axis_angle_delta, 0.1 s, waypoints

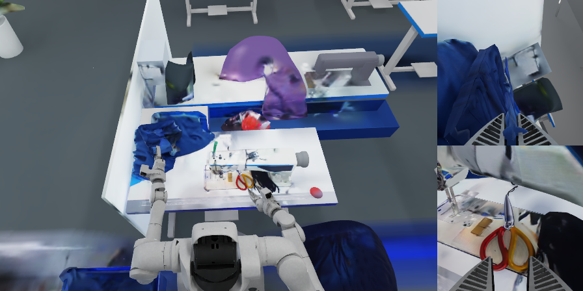R 407 -209 80, 76 32 -57, 39 -92 1, 41. L 681 339 117, 98 12 -15, 19 -41 89, 12. Camera -149 -23 1415, 54 0 -84, -4 -100 -2

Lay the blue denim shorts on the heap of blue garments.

right position: 0.2 0.5 -0.6; rotation: -0.01 0.30 0.95 1.5; gripper: 4.1
left position: -0.1 -0.3 -0.4; rotation: -0.60 -0.55 0.59 0.9; gripper: 0.0
